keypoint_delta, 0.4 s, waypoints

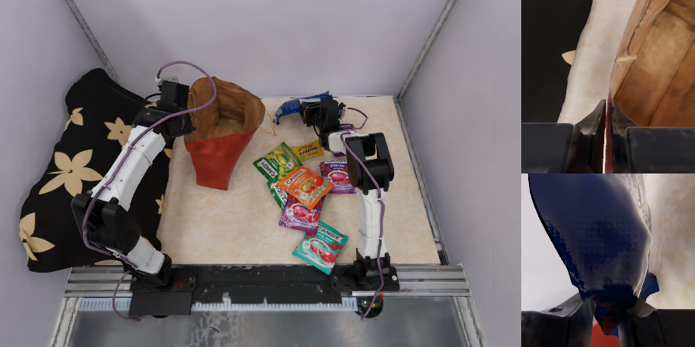R 130 856 786, -22 31 93, 7 95 -30, 22. L -266 710 575, -21 68 71, 96 1 28, 4. Camera 957, -3 87 50, 100 3 0

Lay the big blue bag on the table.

R505507503505530492502488504 L495510491494506491502506493
